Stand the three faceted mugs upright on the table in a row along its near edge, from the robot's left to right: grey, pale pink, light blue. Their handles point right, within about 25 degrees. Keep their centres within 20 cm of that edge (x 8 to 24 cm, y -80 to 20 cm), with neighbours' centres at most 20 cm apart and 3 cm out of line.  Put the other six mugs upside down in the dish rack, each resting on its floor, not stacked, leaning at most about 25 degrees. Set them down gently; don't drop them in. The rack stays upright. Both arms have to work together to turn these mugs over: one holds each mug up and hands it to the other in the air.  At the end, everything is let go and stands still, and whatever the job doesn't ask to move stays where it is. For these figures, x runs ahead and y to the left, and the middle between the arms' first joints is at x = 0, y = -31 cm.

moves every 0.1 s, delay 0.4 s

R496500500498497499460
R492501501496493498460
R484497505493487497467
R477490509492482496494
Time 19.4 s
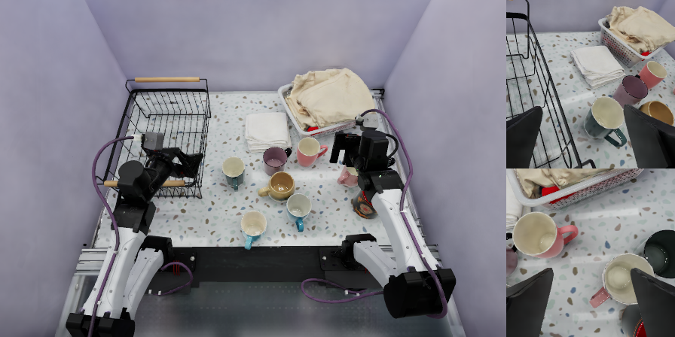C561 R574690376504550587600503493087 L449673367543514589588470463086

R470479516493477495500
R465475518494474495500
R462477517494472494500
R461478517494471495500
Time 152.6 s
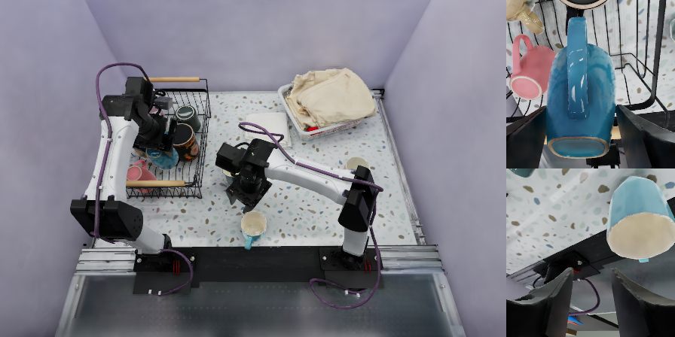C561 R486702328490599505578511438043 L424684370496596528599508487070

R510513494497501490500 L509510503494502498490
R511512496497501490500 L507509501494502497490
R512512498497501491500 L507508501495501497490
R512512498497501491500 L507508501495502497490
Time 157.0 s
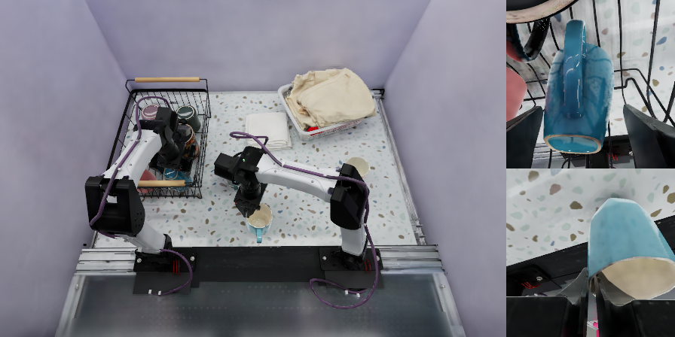C561 R493712327502600500594498465008 L429716367497599513599505486085

R543467503498465503493 L494472499503495500500
R545472502498465502493 L491477500503494500500
R547478502498465501493 L490479502504494500500
R549482501498465500493 L487479503505494500500
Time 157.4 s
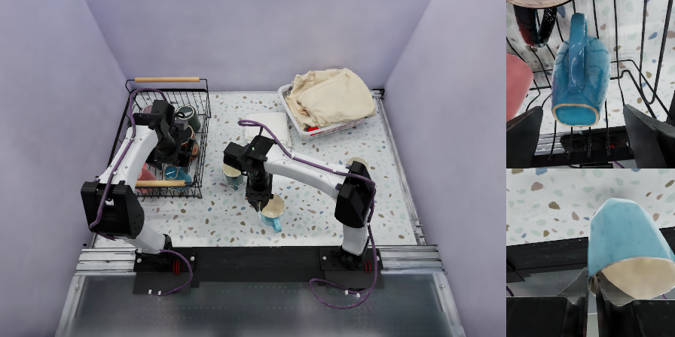C561 R503707331503600499600497492008 L429707368497599517599505487085

R549484501498465500493 L486479505506494501500
R548485502499465500493 L486479505506494501500
R547487503500465500493 L486480506506494501500
R545490504500465500493 L485481506507494501500
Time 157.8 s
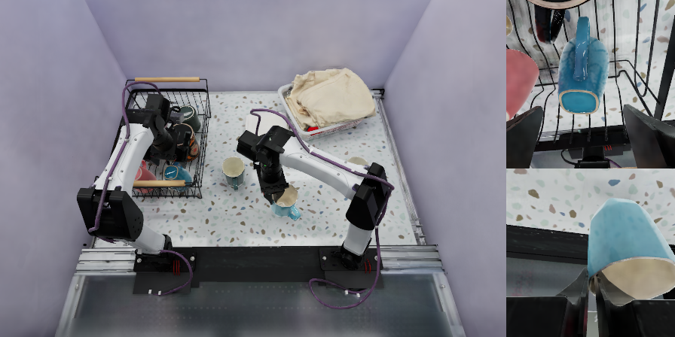C561 R513702335500600500598500521008 L428701369498598522599505490085

R544493505501465500493 L484481505507494501500
R541496506502465500493 L483481505508494501500
R538499507503465500493 L483480508509494501500
R532502509504465501493 L483481509509494501500
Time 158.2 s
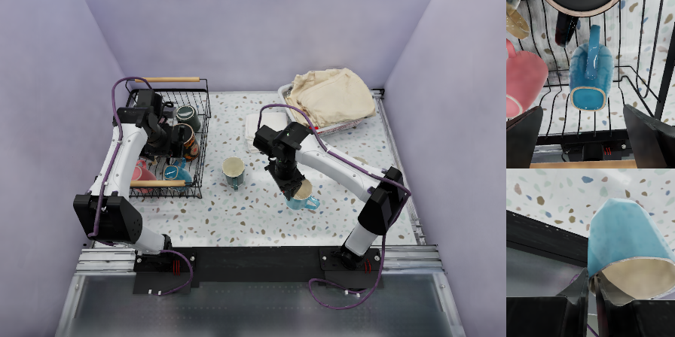C561 R526700338500600500586500550008 L425696372496596529600505496085

R527506511505466502493 L484481510510495501500
R520511512505468503493 L484481511511495501500
R513515513506471504493 L483480510511495501500
R507520512505477504493 L483481510511495501500
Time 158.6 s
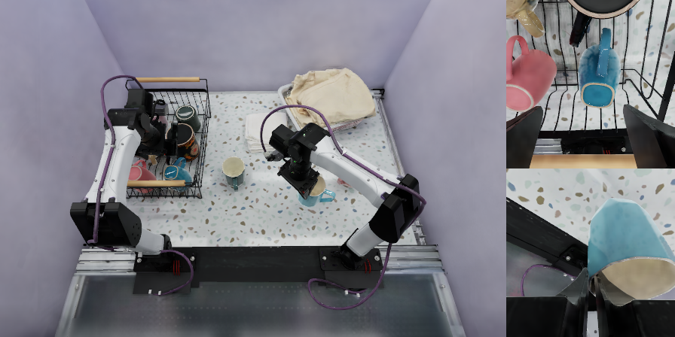C561 R537702338500600499568500573008 L421692372495594533600505501085

R502524511505482504493 L483482510511496501500
R500525509504488503493 L484483510511496500500
R499524507504492503493 L484483509511496500500
R498518506503495503493 L484485508511497501500
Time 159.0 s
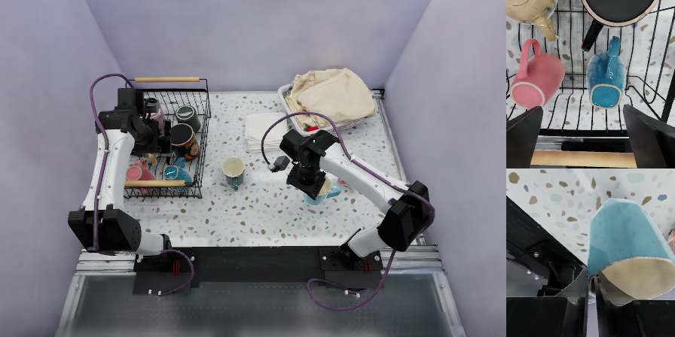C561 R542707340500600500550500586008 L417688373493592539600505506085

R498513505503497503493 L486487508510498500500
R498506505503498502493 L486489507510498500500
R499503504502498502493 L486490507509498500500
R500502503 L485491507509498500500
